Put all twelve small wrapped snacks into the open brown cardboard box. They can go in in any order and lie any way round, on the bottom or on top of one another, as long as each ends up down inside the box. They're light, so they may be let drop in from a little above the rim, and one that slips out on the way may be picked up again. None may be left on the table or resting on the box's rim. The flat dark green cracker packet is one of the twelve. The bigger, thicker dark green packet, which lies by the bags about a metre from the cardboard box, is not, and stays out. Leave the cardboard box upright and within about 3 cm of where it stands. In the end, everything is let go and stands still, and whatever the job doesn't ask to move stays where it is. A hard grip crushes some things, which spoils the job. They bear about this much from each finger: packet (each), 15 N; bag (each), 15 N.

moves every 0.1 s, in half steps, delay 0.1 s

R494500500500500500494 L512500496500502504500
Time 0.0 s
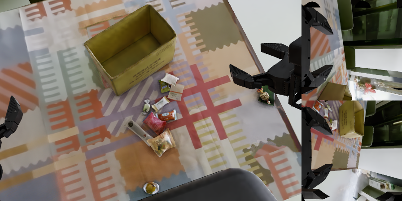C574 R561664332454560566582501557108e595648211 L393662303495525597600501504108e445657172

R490500498501498498495 L524500494499502508500
R474500494504496495491 L553502486498506521500e491476441
R464500494505494493493 L576500481499508534500e485464419
R447504488506488491490e534484501 L599510473496514548500
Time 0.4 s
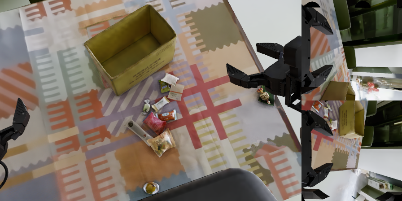C574 R558664331455560566582498558101e596648211 L399661302494525597599513503108e444654166

R441504487508484486493e547478506 L611510471495518556500
R433510480500476483490 L608510472488520558494
R426510481494472483493 L603510474480522557494e452450447
R429508489494470483491 L596504476475524557494e432454465
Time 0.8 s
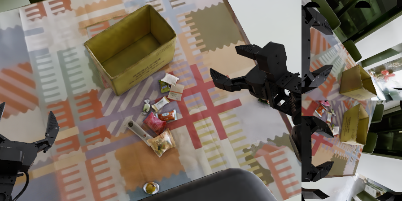C574 R546666328453563561573489567091e604645215 L419664296494529595584552489106e441646152

R430506492493468484493 L593504477472526555500
R433512489490466487491 L592504478471530551500
R435514491489466489493 L590504480469532550500
R439522491488468491491 L585504480468534548500
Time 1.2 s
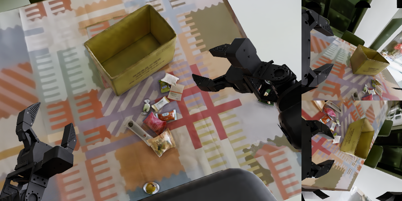C574 R532669326447572545555488583081e610643235 L435666291495548588551577461101e426640152

R439524491488470493493 L589504481467538545500
R447530492489474496491 L584506484468540543495
R452532496491478496493 L583506486467542541495e491540598
R464534494490486498490 L579510486466546538495
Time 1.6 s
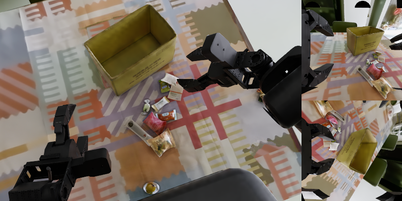C574 R521674323443578527536494593071e611640250 L452668286497568573510573432100e414642169

R472530495491494501493 L575508489467546534500
R482522497493498502500 L570508491468548532500
R488514497e500496511 L573508490467550530500
R494506500e505492509 L573510488466552527500
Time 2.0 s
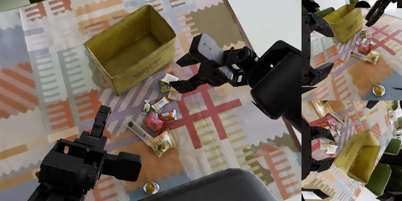C574 R516680322442579521532499595064e609640254 L467671281500585552467549419096e414647192

L576512487465554523500
L571520485463556524500e450380702
L572524481461558521500e505410666
L577526490467552513500
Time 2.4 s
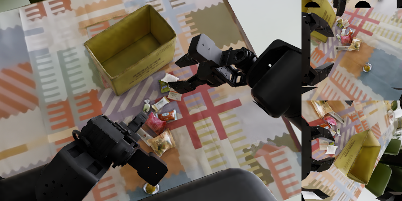C574 R515680322442579520532499595063e610640255 L485675275504597524432520430096e409635226

L588534485465548506500
L586542484469526503500
L576546487474506500500e564490555
L552540484481502499500e535478542
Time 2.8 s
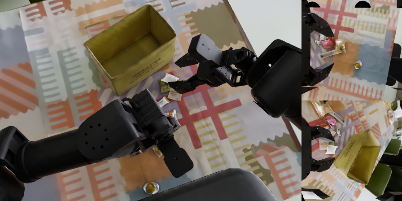C574 R515680323442579520532499595063e610640255 L503683271505600499415503448096e421632243

L522526498493500502500
L509514499
L504504500e503492508
Le500492506
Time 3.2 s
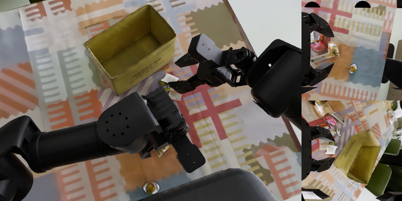C574 R515680323442579520532499595063e610640255 L508687270504600493414500448096e426630248

hold
hold
hold
L502506501500500500495
L499512502500502500495
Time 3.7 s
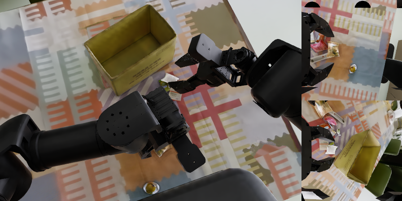C574 R515680323442579520532499595063e610640255 L508687270504600493414500448095e426628249

L497514501500502500495e494474515
L497514501e492466520
L491514505
L495514502
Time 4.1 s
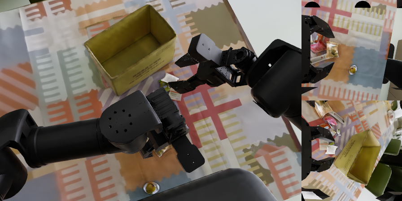C574 R515680323442579520532499595063e610640255 L509690270505600493414501449090e425625251

L497514501499502502500
L497516501e499478513
L499514502e498474516
L494512504
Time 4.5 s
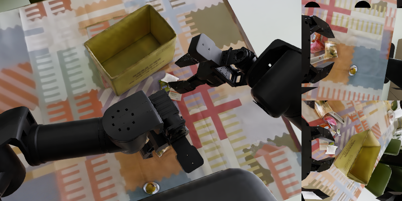C574 R515680323442579520532499595063e610640255 L509693270505600492413500450090e425623252

L497514501
L499514502500502500500
L500514500
L500514500e500492504
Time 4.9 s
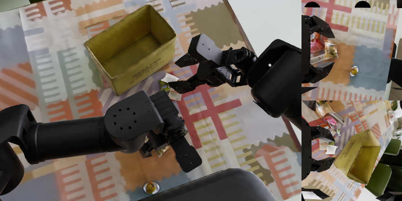C574 R515680323442579520532499595063e610640255 L508695270504600492413500451090e425622253

L500514500e502490507
L497514503
L497514501
L500512500
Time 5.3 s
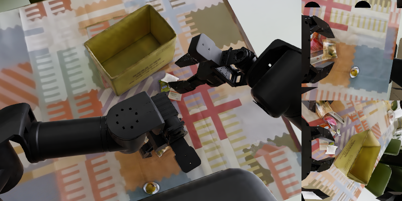C574 R515680323442579520532499595063e610640255 L508698270504600492413500451090e426621254

L501514498
L500516500
L500514500
L500512500
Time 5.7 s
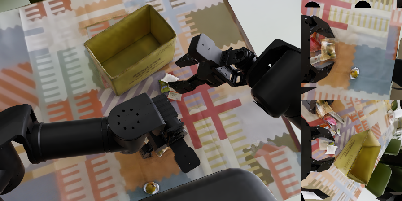C574 R515680323442579520532499595063e610640255 L508700270504600492413500451090e426622253

L500510500
L498510499
L500510500
L500510500
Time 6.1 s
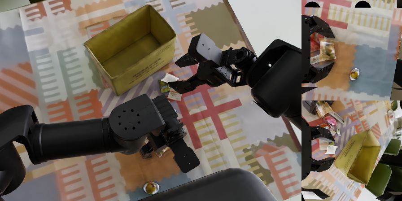C574 R515680323442579520532499595063e610640255 L508702270504600492413500451090e426623253

L500510500
L500500500
L500500500
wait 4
R495522502498500499495 L496490499
R490544504498500499495 L494480500
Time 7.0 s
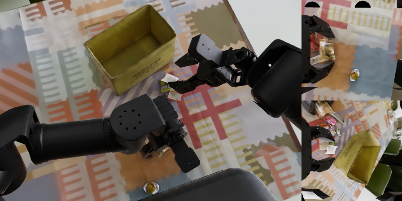C574 R515681323442579520532499595063e610640255 L509702270504600492413500451091e426623253

R486556503500500500495 L496486500500500500495
R483560500499500502495 L499496504501500498495
R487548495496500500495 L499500502500500500495
R493530497496502499495 L500498500500500500495
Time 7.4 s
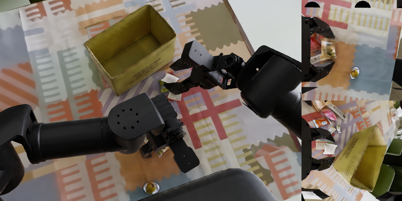C574 R512691324442579520532499595057e608641254 L508701270504600492413500451087e426622253

R495510502500500500495 L500498500500500500495
R498504499500500500495 L500498500500500500495
R500502500500500500495 L500498500500500500495
R501500498500500500495 L500498500501500498495
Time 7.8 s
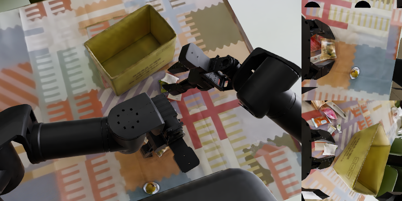C574 R511694324442579520532500595051e607642254 L508701270504600492413499451081e426622253

R501500498500500500495 L500500500501500498495
R501500498500500500495 L500500500500500500495
R500500500500500500495 L502500501500500500495
R500500500500500500495 L502500501500500500495
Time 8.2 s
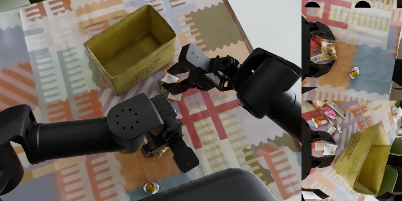C574 R512694324442579520532500595045e607642254 L508700270504600492413500451075e425622253

R500500500500500500495 L500500500500500500495
R500500500500500500495 L500500500500500500495
R500500500500500500495 L500502500500500500495
R500500500500500500495 L500502500500500500508
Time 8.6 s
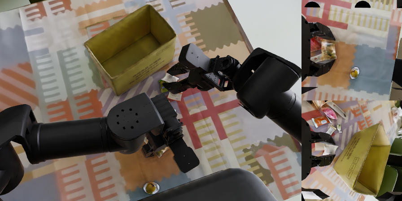C574 R512694324442579520532500595039e607642254 L508700270504600492413500451073e426622253

R500500500500500500495
R500500500500500500495
R500500500500500500495 L500500500
R500500500500500500495
